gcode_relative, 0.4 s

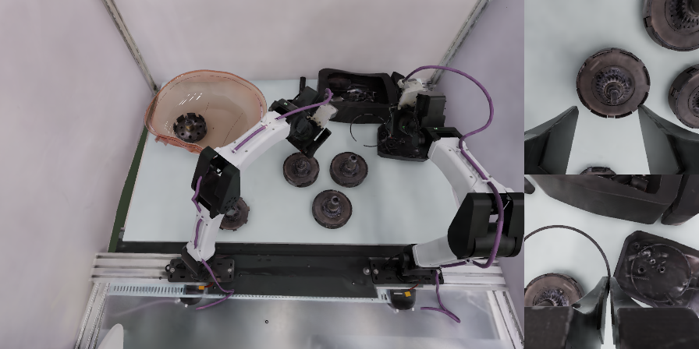R 419 -280 175, 79 16 -59, 20 -98 -1, 3. L 362 -15 141, 30 -35 -89, -74 -67 1, 65. Camera -156 64 950, 46 6 -88, 2 -100 -6

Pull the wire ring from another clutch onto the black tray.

T1 G91 G1 X9.0 Y-55.5 Z-11.2 A-0.1 B-0.1 C-7.9 S0.0
T2 G91 G1 X-0.4 Y-3.6 Z-4.6 A1.9 B1.3 C1.0 S66.0
